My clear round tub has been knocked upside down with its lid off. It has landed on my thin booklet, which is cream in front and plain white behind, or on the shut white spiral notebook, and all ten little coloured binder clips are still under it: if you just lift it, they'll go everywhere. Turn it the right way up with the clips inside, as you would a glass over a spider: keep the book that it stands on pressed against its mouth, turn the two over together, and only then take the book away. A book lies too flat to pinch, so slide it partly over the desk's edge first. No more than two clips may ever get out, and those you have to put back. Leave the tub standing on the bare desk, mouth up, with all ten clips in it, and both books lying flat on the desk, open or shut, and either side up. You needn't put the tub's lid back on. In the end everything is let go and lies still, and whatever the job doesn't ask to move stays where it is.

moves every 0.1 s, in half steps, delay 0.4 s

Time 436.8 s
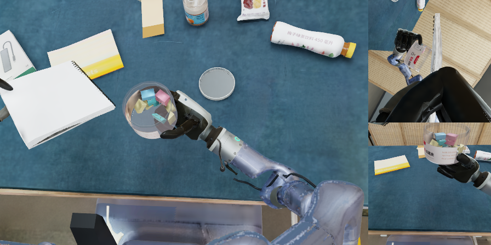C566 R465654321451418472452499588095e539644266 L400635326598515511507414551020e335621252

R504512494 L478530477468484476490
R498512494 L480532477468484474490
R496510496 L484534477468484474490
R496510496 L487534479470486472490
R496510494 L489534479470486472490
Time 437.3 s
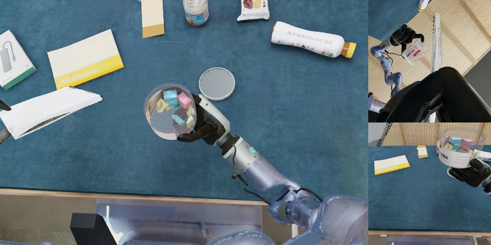C566 R473657321448417478463498593095e540646261 L396644320597504522487433573020e336620238

R496510494 L489536481470486474490
R496508496 L491536481468488472490
R496504498 L493536480470488472490
L495536480470488472490
L495536480468490472490e500492494
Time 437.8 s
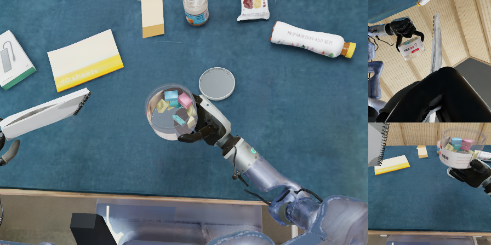C566 R473657321448418478463499593095e540646261 L394654313594492532468461586020e338619229

L499536482468492472490e494488500
L499536482470492474490
L503534482470494474490
L501536482468494474490
L503536482468496474490
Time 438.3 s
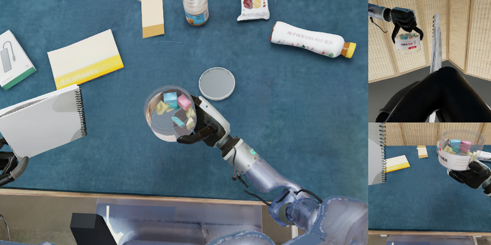C566 R472658321447418478463499593095e540646260 L394664307589482542456494590020e339617225

Re503494510 L505536484468496474490
Re503494510 L505534486466498476490
L505534486466500476490
L507532485468502476490
L507532485466502478490
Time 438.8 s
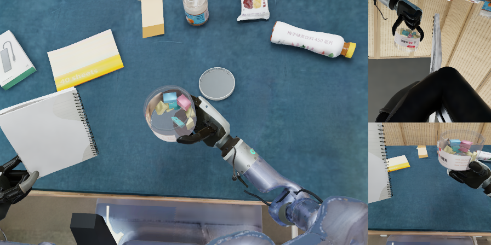C566 R472658321447418478463499593095e540646260 L396674302583476550457529585020e337614227

L507530485467504480490
L507530485467506480490
L507530485467506480490
L507528487467508482490
L507528487467510484490
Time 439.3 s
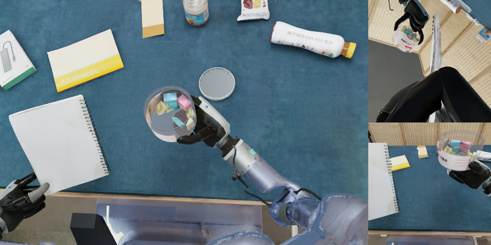C566 R472658321447418478463499593095e541645261 L399682297580476555468561573020e333608234

L505528490467512484490
L503528490467512486490
L505526490467516488490
L506528494467516488490e513488597
L506532496469518490490
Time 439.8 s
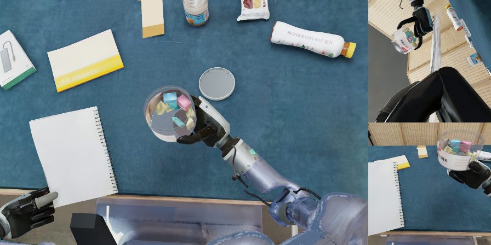C566 R472658321447418478463499593095e541645262 L402690292580479556486584552020e330603249

L506538498471520490490
L508542499471522490490
L509538507475520492490
L509530509482516493490
L509524509488512495490
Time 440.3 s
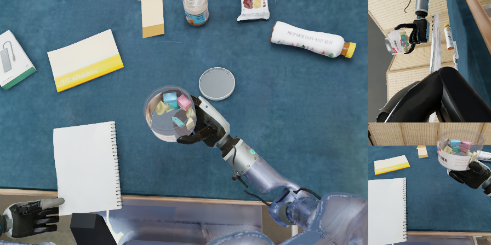C566 R472658321447418478463499593095e541645262 L403697290585485551502597524020e333600271

L507514510494506496490
L507508512494504496490
L507508512494502494490
L509508511496502496490
Re503494510 L507506508
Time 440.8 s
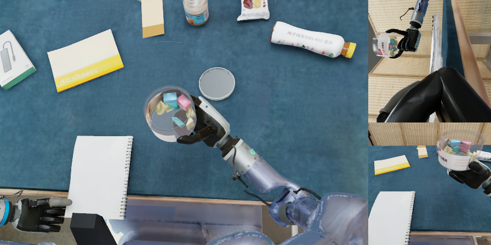C566 R472658321447418478463499593095e541645262 L404706290591490541509600505020e344606292

Re503494510 L507506508
L507506508
L507506508
L505502508500496496533
L504502506500496498533
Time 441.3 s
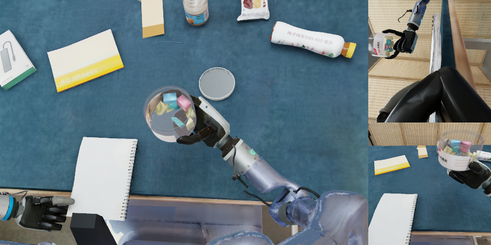C566 R472658321447418478463499593095e541645262 L404709291592491538509600500020e348609295

L504502506500496498521
L502500506500494498506
L505498508
L505496510
L504498506
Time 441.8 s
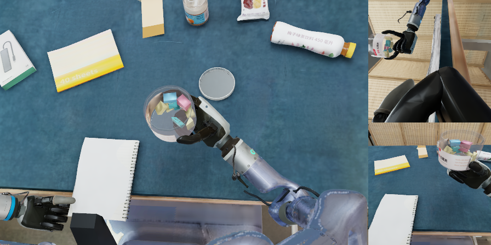C566 R472658321447418478463499593095e541645263 L404710291592490537510599500039e349610295

L502498504
hold
hold
hold
hold
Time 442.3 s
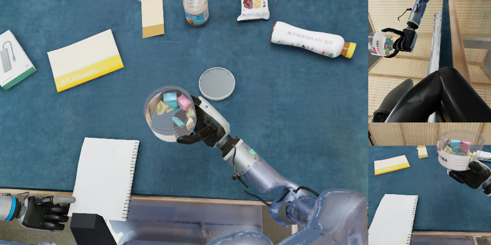C566 R472658321447418478463499593095e541645263 L404710291591490539511599501040e348611295

L497500484496498500500
L492500468492494499500
L486502445486490499500
L481502429484488499500
L487502449488492499500
L501506460482492499496
L515510461474490498500
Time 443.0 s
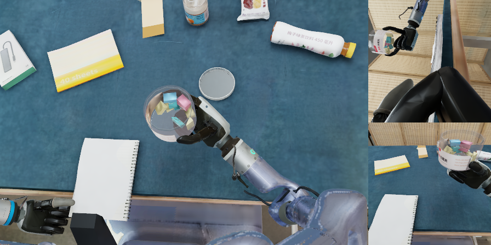C566 R472658321447418478463499593095e541645263 L404710288590490543512599498040e347611293

L532516462466490498500
L541520477464492498500
L547520485466494498500
L545520483466494498500
L545520483466494498505
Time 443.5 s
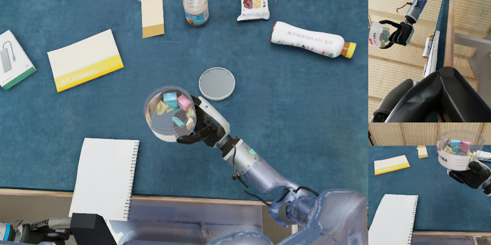C566 R472658321447418478463499593095e541645263 L404711277585498553514597481040e346615291

L545520483466494498505
L530510494468488498505
L514500505472484500505
L505496514472482502507
L505496516472480502507
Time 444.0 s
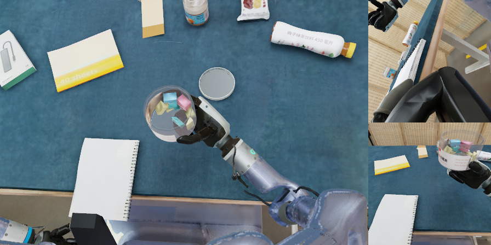C566 R472658321447418478463499593095e541645263 L415716274579515559519586452040e357621298

L505496514472480502508
L505496516472480502506
L505496518472480502508
L505496518472480502507
L505496516472480502509
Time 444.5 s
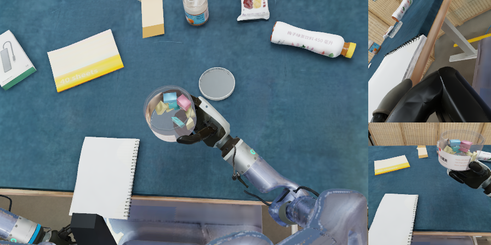C566 R472658321447418478463499593095e541645263 L419716276568533566529570435044e364623301

L505496516472480502507
L507494516472480502511
L509492515472478504510
L511490511472478502515
L513490509472478502512
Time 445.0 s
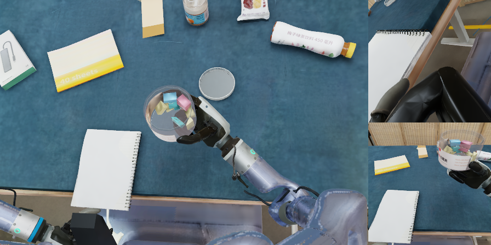C566 R472658321447418478463499593095e541645263 L421715280554552566542551425052e367623303

L515490511474478502515e517494511
L515488513474476502511
L513488509472478502515
L513488509472478502511
L513490519474476500512
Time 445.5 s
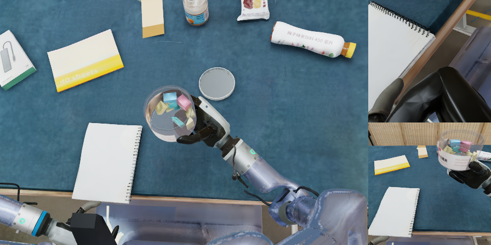C566 R472658321447418478463499593095e541645263 L423713284539570560557532425069e369621304

L514492525476474500509
L514492531478474501510
L514492531478474501508
L512494525484480499507
L509496519490486499505
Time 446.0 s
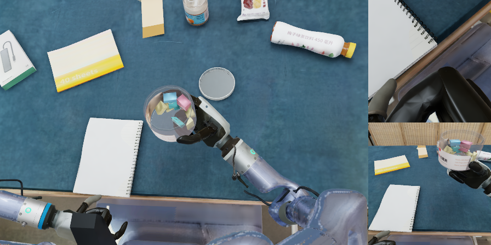C566 R472658321447418478463499593095e541645263 L427711287526584547573515433086e371619306

L500474504494494500509
L493452492498498500508
L494422500500500500506
L497404516
L502392530
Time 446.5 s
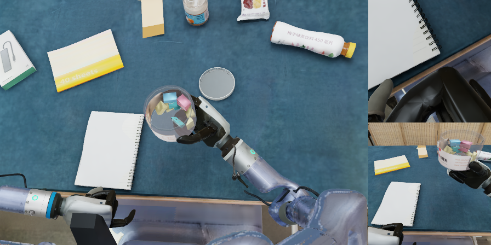C566 R472658321447418478463499593095e541645263 L429709292519591538584505446094e372616308

L504392532
L511392537498496502500
L515394543498494502500
L521396549498492500500
L526400554498490500500
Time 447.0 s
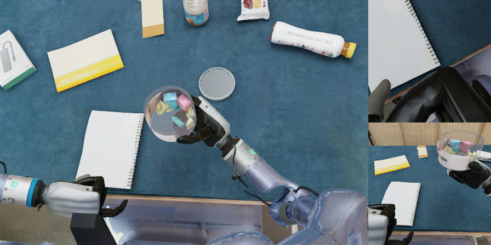C566 R472658321447418478463499593095e541645263 L429687296519591537584505446098e373596311

L530404558498488500500
L532404558498488500500
L542408557498488500500
L550412559498488500500
L557440544500492500500
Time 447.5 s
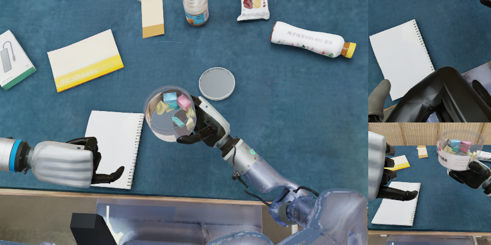C566 R472658321447418478463499593095e541644263 L435661307516593534588502453098e380567307

L560462534504496500500
L564476524500496502500
L541484515
L543496509
L551506509
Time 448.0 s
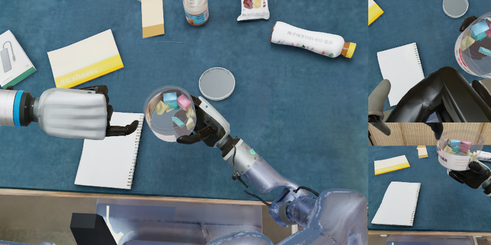C566 R472658321447418478463499593095e541644263 L447642320513594532593500462098e389548296

L556504504
L546506503
L528504502
L522504503
L522504503
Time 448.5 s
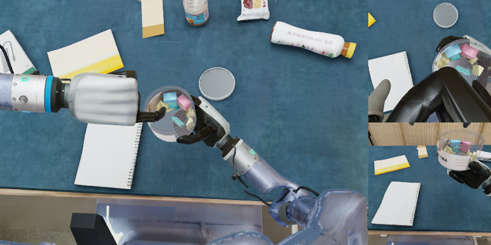C566 R472658321447418478463499593095e541644263 L459639323512594532593500464098e396546293

L522504503
L518504501
L514504503
L514502501
L514502503
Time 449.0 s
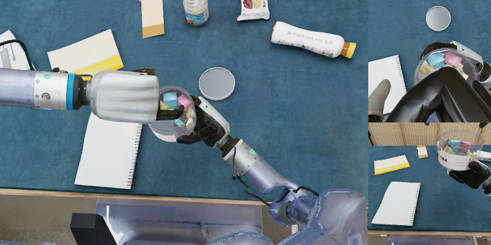C566 R472658321447418478463499593095e541644263 L468639324512594532593500464098e401547294

L514502501
L508504501
hold
hold
hold
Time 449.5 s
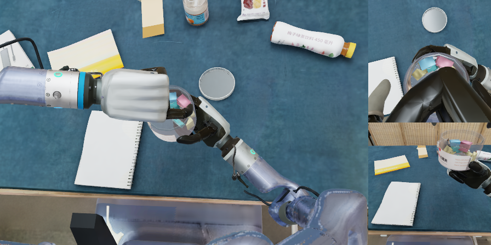C566 R472658321447418478463499593095e541644263 L471640324512594532593500464098e404548294

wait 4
L502512498
L504524498
L504532496
L502528496
L502520498
L502516500
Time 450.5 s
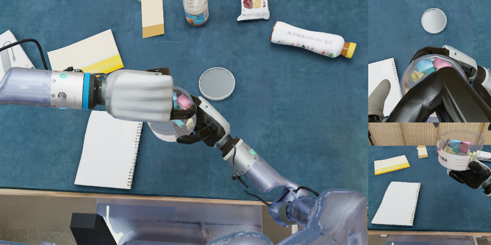C566 R472658321447418478463499593095e541644263 L472641324512594532593501463098e405549294

L500514500
L500514500
L500510500
L500510500
L500512500
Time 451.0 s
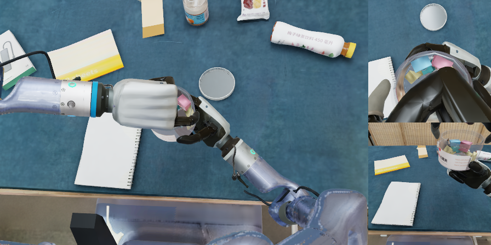C566 R472658321447418478463499593095e541644263 L473647324512594532593501463099e407553298

L500510500
L500504500500500498474
L500500500500500498474
L500500500500500500485
L500500500500500500485
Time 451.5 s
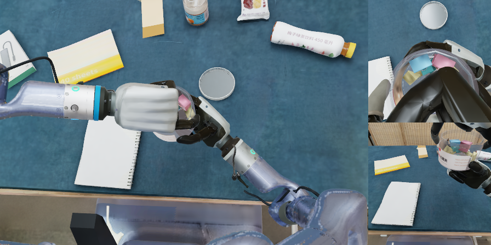C566 R472658321447418478463499593095e541644263 L473650324512594532593501463099e408555300

L500498500500500500485
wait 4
R500500500500500500515
R500500500500500500515
R500500500500500500510
hold
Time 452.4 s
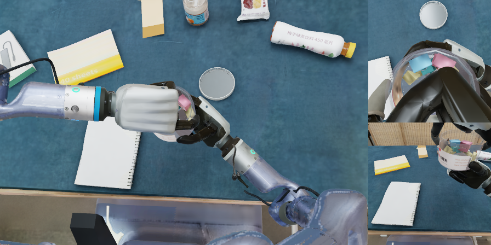C566 R472658321447418478463499593095e541644263 L473651324512594532593501463096e408556300

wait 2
R512504505 L500496500
R525506510500502500500 L500490500
R543506515500506498500 L500492500
R557504518500508500500 L498494502
R568498503500514500500 L498500502
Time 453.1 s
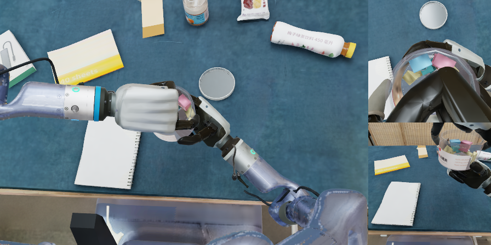C566 R473658321447418478463499593099e541644263 L473650324512594532593501463096e408556300

R569490485502518500500
R557492482500516500500
R555492478500518500500 L500510500
R558486472500520500500 L500516500
R558488474498520500500 L500516500
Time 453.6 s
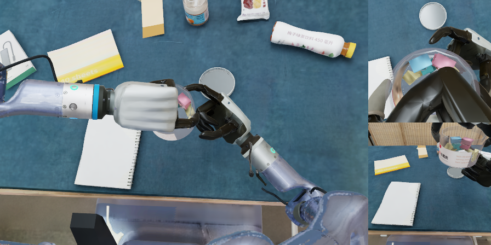C566 R483659323446418481468500595099e541644262 L473649324512594532593500463096e407555299

R551492479498516500500 L502536500
R545494479498514500500 L502558500
R527496488500510500500 L500574496
R510498495 L504574496
L504560496
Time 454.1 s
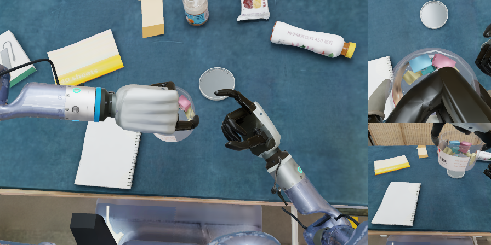C566 R499655317444418490485499599099e550640250 L473652324512594533593501463096e408558301

L502560496e494560526
L504566500e492568525
L500562498
L502560498
L504566500
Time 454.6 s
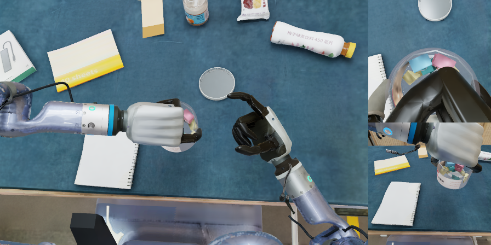C566 R503654315443418493490499599099e552639246 L473667324511594532593502463096e411571308

L502560498
L504552496
L504546498
L502542498
L502534500
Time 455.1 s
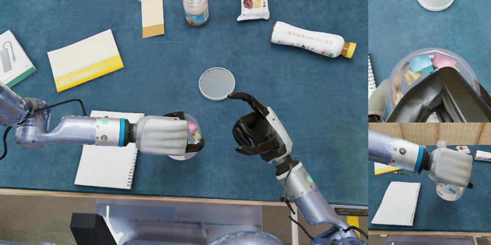C566 R503654315443418494490499599099e552639246 L473685324511594532593501463096e410588312

L500526500e488528501
L500522498e488524501
L502518500
L502516498
L500516498
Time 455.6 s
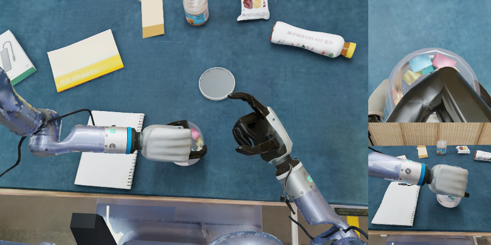C566 R503654315443418494490499599099e552639246 L473695324512594532593501463096e410599313

L500512498
L500510500
L500512500
L500510498
L498506498
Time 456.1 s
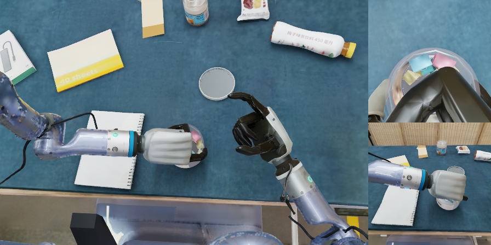C566 R503654315443418494490499599099e552639246 L473699324512594532593501463096e409603313

hold
hold
hold
L500500500498500500514
L500500500498500500514
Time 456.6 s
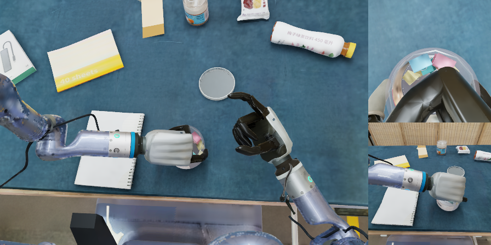C566 R503654315443418494490499599099e552639246 L473701324512594532593501463096e409605312

L500500500500500500510
hold
hold
hold
L500490500
L500480500
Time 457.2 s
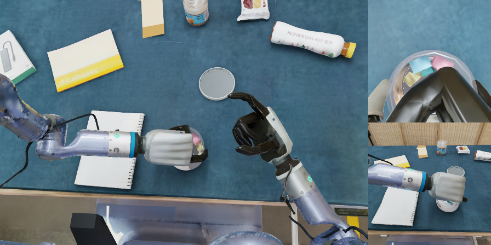C566 R503654315443418494490499599099e552639246 L473701324512594532593501463098e409604313

L502464500
L502454500
L490444505
L476440508
L453438511
L437440512
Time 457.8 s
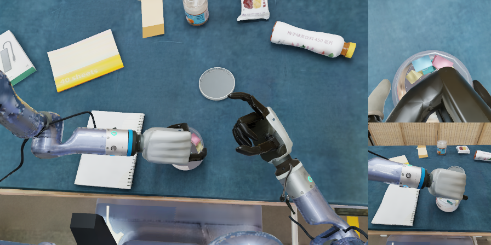C566 R503654315443418494490499599099e552639246 L473696324511594531593501463098e408600313

L429442515e442444502
L429444515e440446498
L443454514
L457464513
L478482505
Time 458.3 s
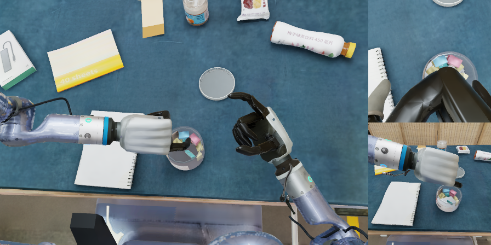C566 R503654315443418494490499599099e552639246 L465683325512594531593500463099e404587314

L492494503
hold
hold
hold
hold
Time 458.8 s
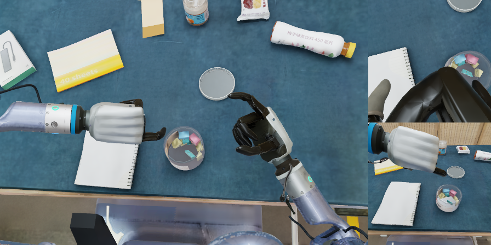C566 R503654315443418494490499599099e552639246 L452673328512594532593501463099e394577313

hold
hold
hold
hold
hold
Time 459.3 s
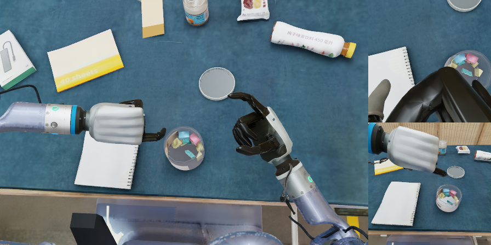C566 R503654315443418494490499599099e552639246 L452673328512594531593500463099e394577313

hold
hold
hold
hold
hold
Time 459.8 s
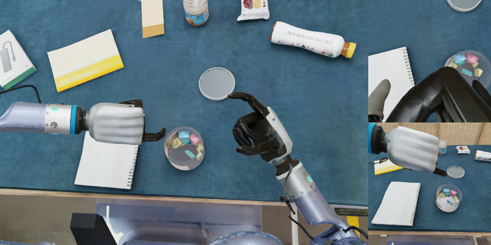C566 R503654315443418494490499599099e552639246 L452673328512594531593500463099e394577313

done
